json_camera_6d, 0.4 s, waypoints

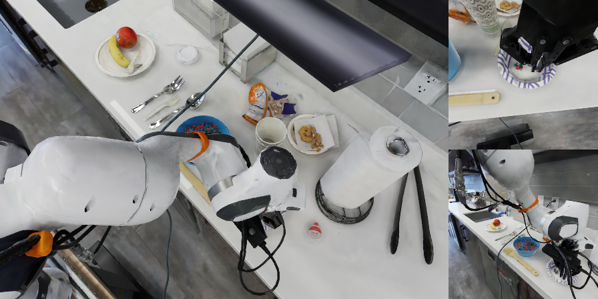R 98 185 853, 0 48 88, 61 70 -38, 14. Camera 876, 0 -45 -89
{"arm": {"position": [0.098, 0.185, 0.853], "rotation": [0.795, -0.531, 0.293, 0.607, 0.699, -0.379], "gripper": 0.014}}

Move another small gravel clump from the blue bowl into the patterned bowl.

{"arm": {"position": [0.107, 0.182, 0.856], "rotation": [0.783, -0.555, 0.281, 0.622, 0.701, -0.349], "gripper": 0.000}}
